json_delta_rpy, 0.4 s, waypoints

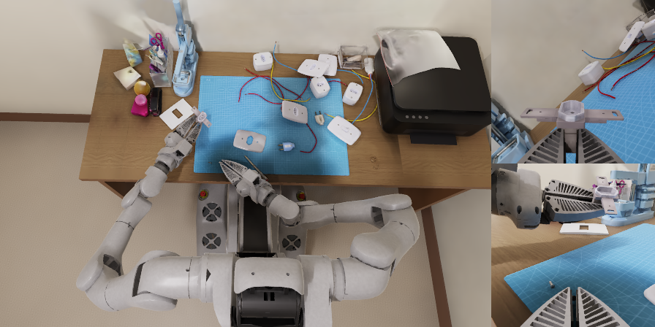R 427 122 18, 64 70 -31, 74 -67 0, 4. L 589 222 85, 88 -45 -16, -45 -68 -57, 12. Camera -15 55 1252, 34 -1 -94, 1 -100 2

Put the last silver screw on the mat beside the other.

{"right": {"position": {"x": 3.2, "y": 1.8, "z": -2.7}, "rotation": {"roll": 0.3, "pitch": -0.3, "yaw": 0.0}, "grip": 0.02}, "left": {"position": {"x": 0.0, "y": 0.0, "z": -0.1}, "rotation": {"roll": 0.1, "pitch": 0.0, "yaw": 0.1}, "grip": 0.00}}
